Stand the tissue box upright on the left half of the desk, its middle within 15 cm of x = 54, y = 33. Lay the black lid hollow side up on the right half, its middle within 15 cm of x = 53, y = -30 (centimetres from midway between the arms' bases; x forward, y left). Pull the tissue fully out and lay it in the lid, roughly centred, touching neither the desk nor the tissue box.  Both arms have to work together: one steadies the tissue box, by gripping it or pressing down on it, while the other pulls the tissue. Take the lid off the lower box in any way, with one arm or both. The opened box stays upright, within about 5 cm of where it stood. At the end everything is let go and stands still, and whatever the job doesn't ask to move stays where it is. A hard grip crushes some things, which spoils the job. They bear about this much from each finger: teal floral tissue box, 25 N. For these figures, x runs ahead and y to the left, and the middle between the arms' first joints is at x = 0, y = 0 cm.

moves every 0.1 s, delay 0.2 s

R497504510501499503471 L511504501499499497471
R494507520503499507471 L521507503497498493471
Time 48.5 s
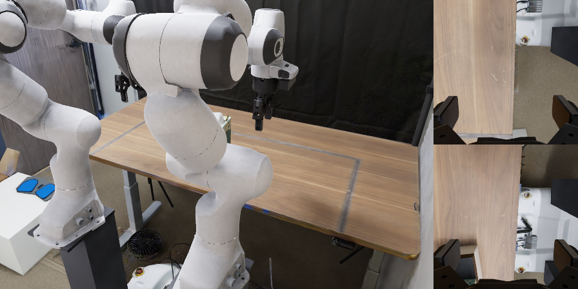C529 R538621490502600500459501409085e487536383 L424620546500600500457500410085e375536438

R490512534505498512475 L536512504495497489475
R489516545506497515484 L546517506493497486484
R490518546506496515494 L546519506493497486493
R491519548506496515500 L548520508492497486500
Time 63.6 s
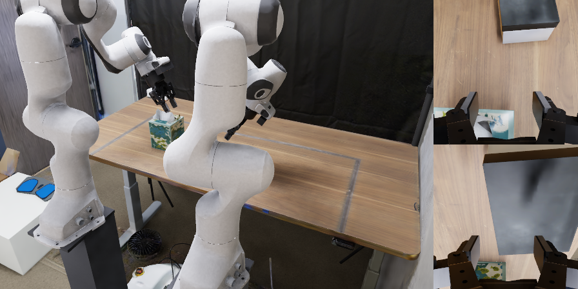C529 R516658545453586518462499408050e510534446 L457643573545586477460497408050e396530489

R528506471502496500500 L527519466503494498500
R522504476502497500500 L521516471502495499500
R519505480502497500500 L518521471502495499500
R515507483502497500500 L516526474502495499500
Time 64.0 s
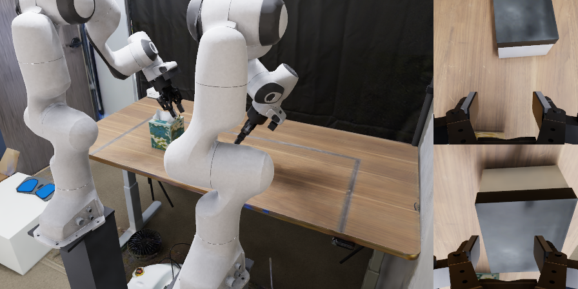C529 R523661539453587518463499407050e512534445 L463646567546586479461497408050e397530486

R513509484502496500500 L516532473502494498500
R511508487501497500500 L512529478502495499500
R511510489501497500500 L510531480503497499500
R510511491 L508530483503497500500
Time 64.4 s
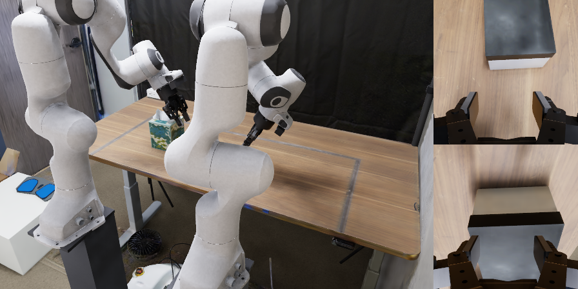C529 R528663535453587517464499407050e513534444 L469653560546586479464497407050e399530486

R510511493502497500500 L507529485503498499500
R509511494 L506528486503498500500
R509509495 L504525489503498500500
R507507497 L502519492503498500500
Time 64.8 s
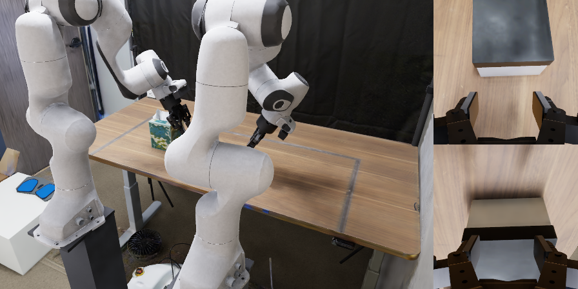C529 R530666532453587516465499406050e514534445 L473660554547586480465497406050e402530487

R506506498 L501516494503498500500
R505505498 L500514495503498500500
R505505498 L500513495503498500500
R506505499 L500514494503498500500
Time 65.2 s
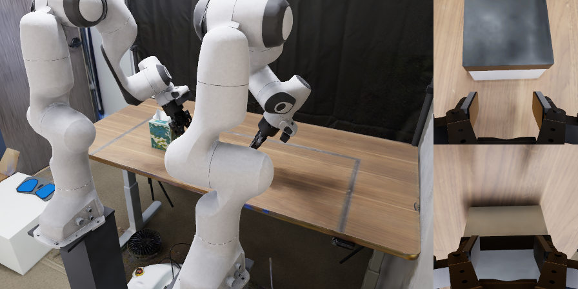C529 R532668531453587516466499406050e515535446 L475664552547586480466497406050e404531489

R506505499 L500514494504498500500
R506505499 L499514494504498500500
R505504500 L498512495503499500500
R505503500 L496509497503499500500
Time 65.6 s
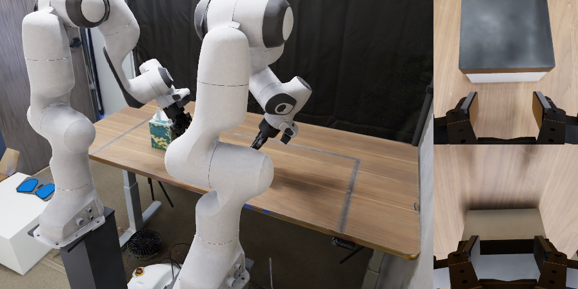C529 R532669530452587515467499406050e516535446 L476667551547586480466497406050e406532490

R504502501 L495507499503499500500
R504502501 L495505500503498500500
R504502501 L496505500503498500500
R504502501 L496505500503498500500
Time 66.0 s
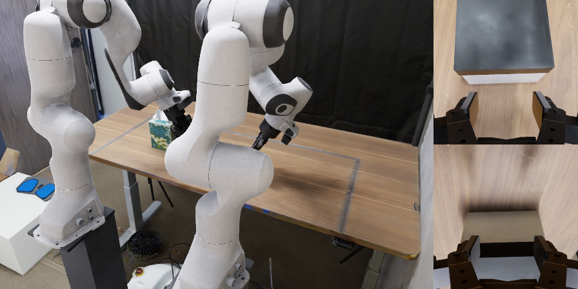C529 R533669530452587515467498406050e516535446 L476668550547586480466497406050e406532491

R503502502 L496505498503499500500
R501501502 L496504498
R500501502 L498502498
R499501502
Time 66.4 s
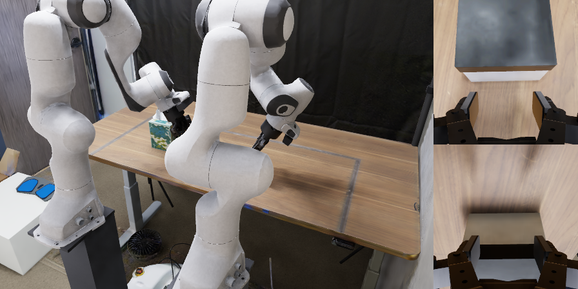C529 R534670530452586517467500406050e516535447 L476669550547586483467499406050e407532490

R499501502 L500498501
L500497502
L500498501
L500497501
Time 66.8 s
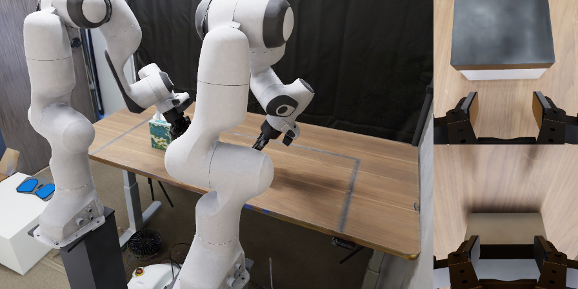C529 R534670530452586517467501406050e516535447 L475670549547587483467500406050e407532490

L501497500
L501497500
L501498500
hold
hold
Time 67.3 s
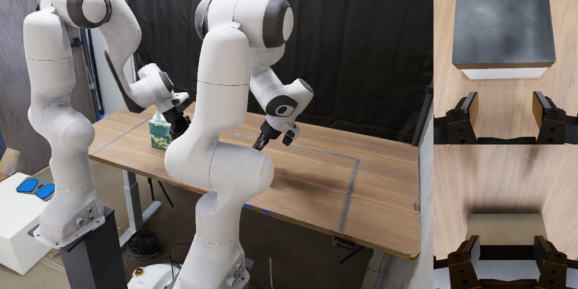C529 R534670530453586517467501406050e516535447 L475670550547587484467500406050e407532490

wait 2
R496509502499499500500 L504511498499499500500
R492519504 L509522497
R486524507 L515529495
R482527509499498500500 L519534495499499502500
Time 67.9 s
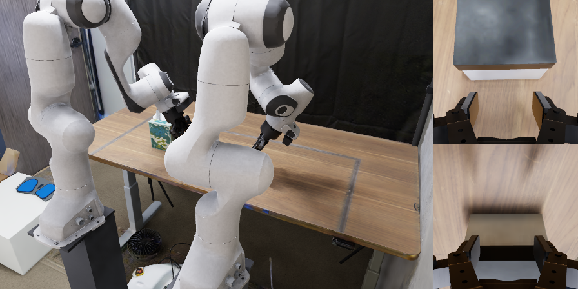C529 R533671530453586517467501406050e516536448 L476670549548586484468500405050e408532491

R479519511 L523529497
R478511512 L526521498
R480503513 L526513499
R482498513 L525508500
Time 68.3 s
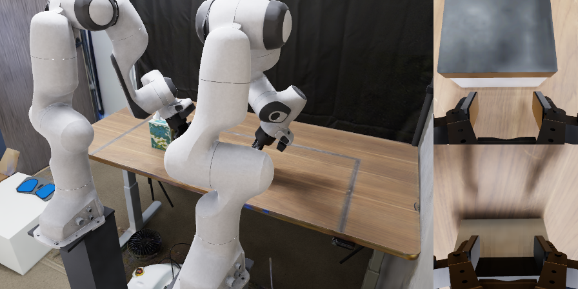C529 R528678531453587515468499405050e516538452 L480676546548586483468498405050e412534493

R488496511 L518506501
R487495509 L517504499
R486487508 L517497498
R485479508 L516489498
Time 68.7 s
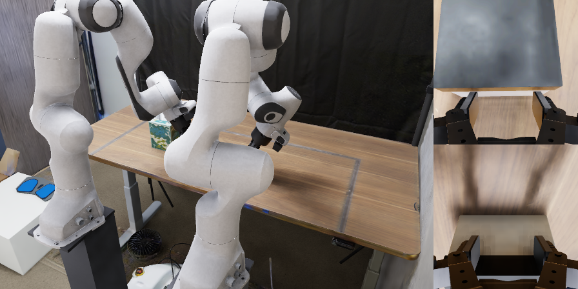C529 R526678533454587516468500405050e515538453 L482676547547587484468500405050e414535494

R485466507 L517475498
R485453506 L517462498
R485456499500507502500 L522466499499508500500
R485464492499514503500 L526474500498515499500
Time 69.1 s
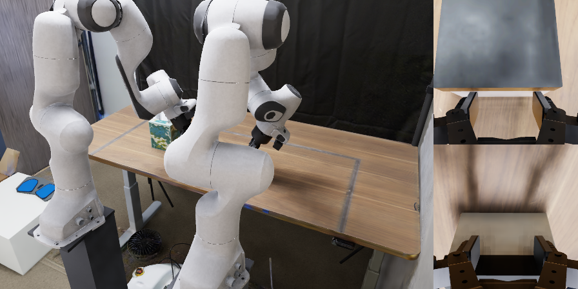C529 R527675534455588517468502405050e514537451 L483673548546587485469500405050e412534493

R484476483499520504500 L530486499497521499500
R485484481499524504500 L533496499495525500500
R485490483500523504500 L532504499495524500500
R485492487500520503500 L531511500495523501500
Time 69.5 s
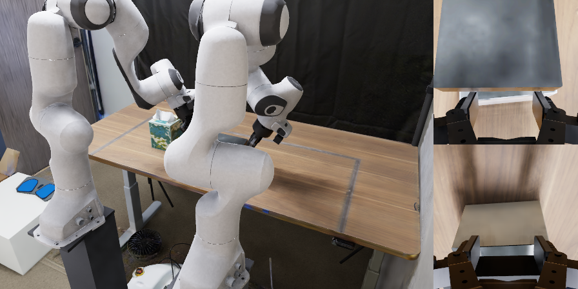C529 R529669531459588524453502412050e512533444 L487665551545587481455503411050e411533492

R484498494500514503500 L525521498496516501500
R482503500500508503500 L519528497496510501500
R485502503500504503500 L510526497496506501500
R488500504 L505521498496504501500
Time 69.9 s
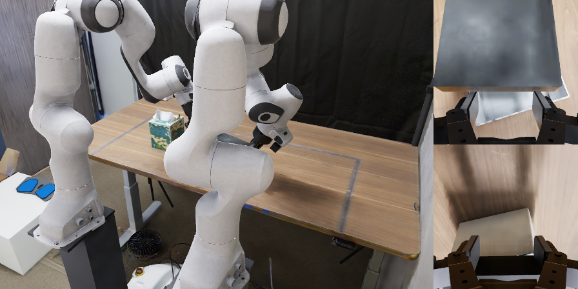C529 R529671526462588530440501420050e511532440 L492666553541587473442502419050e414536496

R493497503 L502512501497503500500
R498495501 L500505505497502500500
R502493498500502505500 L497491507497501500500
R507491494498504508500 L494480510
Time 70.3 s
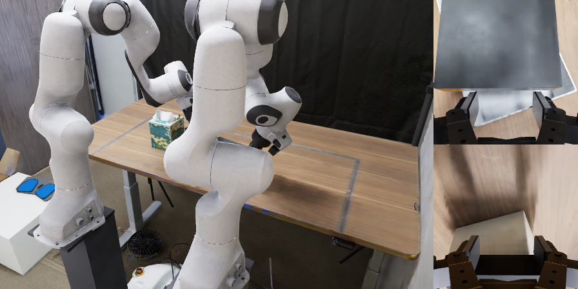C529 R529672525463588530437500422050e511532440 L491671553539587471439501421050e417538499

R509490492496508511500 L486469514497501499524
R510488491495510514500 L480461516497500498524
R510487493494511515500 L475458517496498498520
R506488497493510515500 L471459518495497497512
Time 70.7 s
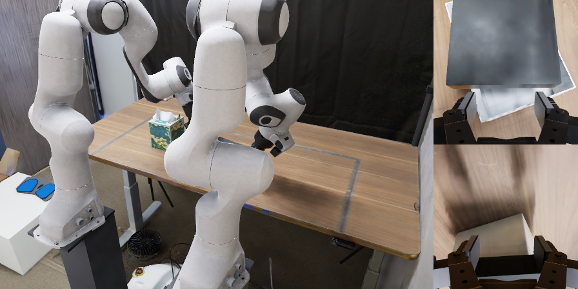C529 R531672523460586531433496426050e512532440 L491666555541586470439501421058e415537498

R502489501493510515500 L468462518495497497500
R499492504492510515500 L467464519494497496500
R498494504494507512500 L475476513496499498500
R499496505494507512500 L474479515496499497500
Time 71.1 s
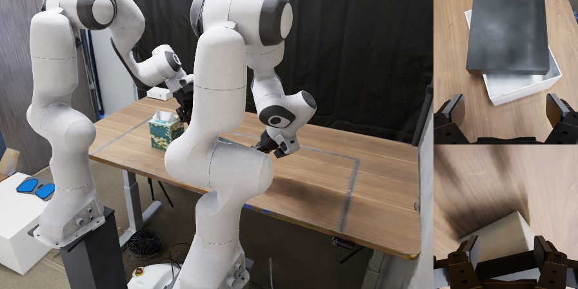C529 R533670521454583532426483435050e514532439 L484654561547583468442502419074e408534495

R499497505493508513500 L472480516496499497500
R500497506493510515500 L468477520495499496500
R501497506495507512500 L474483516496499497500
R501497506495508513500 L471485519496499496500
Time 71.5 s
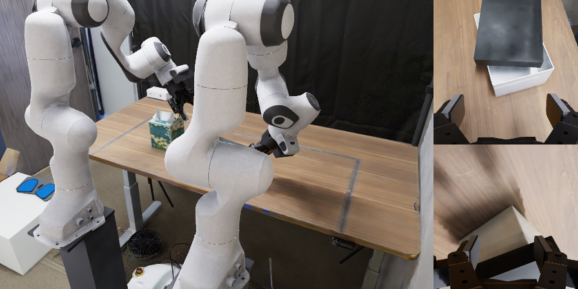C529 R532670521449580531423473443050e515533440 L477646566552579467444502417074e403532494

R500496507494509514500 L469488521495499496500
R499495508494511515500 L465488524494498494500
R500495507495508512500 L473492520495499496500
R500495507495508513500 L472496524495498495500
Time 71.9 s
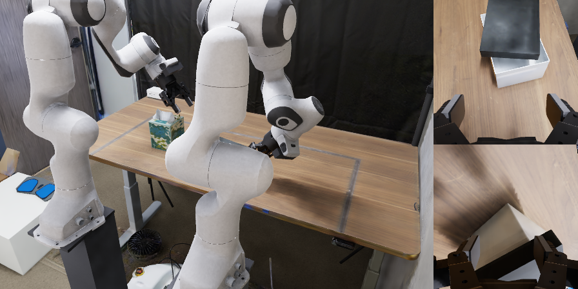C529 R532671522444577532421463452050e517534442 L468641571556575466447502415074e400532494

R500495507495509514500 L472500526495498495500
R500495508494511515500 L468502530494498494500
R501495507496508512500 L475505525495498495500
R500495507495508513500 L473505527495498495500
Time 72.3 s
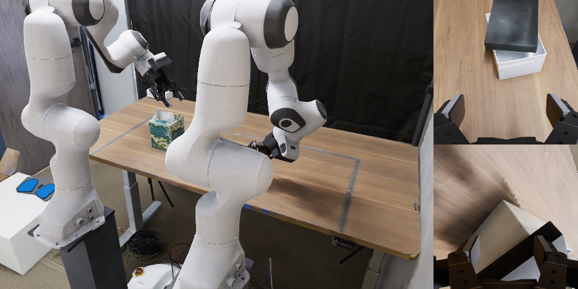C529 R532671522440572534421452463050e519535444 L458637578562571465450502414074e398533497

R500494508495509514500 L472504528494498494500
R500494508494510516500 L468503531494498493500
R501494507496508513500 L474504526495499495500
R501495507496508513500 L472508528495498495500
